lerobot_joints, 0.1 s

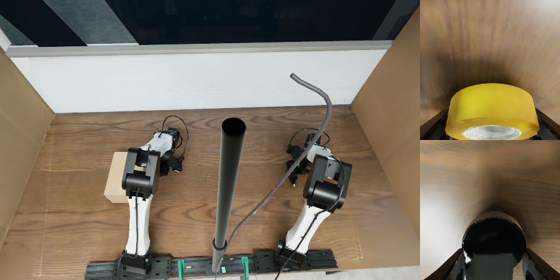R joints -23 113 70 -38 -6 -32, 358 -382 23, 17 3 -99, 17 -99 0, 46. L joints -12 132 94 -61 -22 72, 396 233 15, -6 41 -91, -100 -9 2, 55. Camera -119 28 1008, 56 -4 -83, -5 -100 1
{"right_j1.pos": -23.2, "right_j2.pos": 113.4, "right_j3.pos": 70.1, "right_j4.pos": -37.8, "right_j5.pos": -5.6, "right_j6.pos": -31.6, "right_grip.pos": 49, "left_j1.pos": -11.7, "left_j2.pos": 131.5, "left_j3.pos": 93.7, "left_j4.pos": -61.1, "left_j5.pos": -22.3, "left_j6.pos": 71.9, "left_grip.pos": 59}

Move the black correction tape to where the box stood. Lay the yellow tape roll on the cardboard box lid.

{"right_j1.pos": -22.9, "right_j2.pos": 115.8, "right_j3.pos": 70.2, "right_j4.pos": -37.0, "right_j5.pos": -5.6, "right_j6.pos": -31.7, "right_grip.pos": 31, "left_j1.pos": -11.7, "left_j2.pos": 132.5, "left_j3.pos": 94.3, "left_j4.pos": -61.2, "left_j5.pos": -21.6, "left_j6.pos": 71.5, "left_grip.pos": 41}
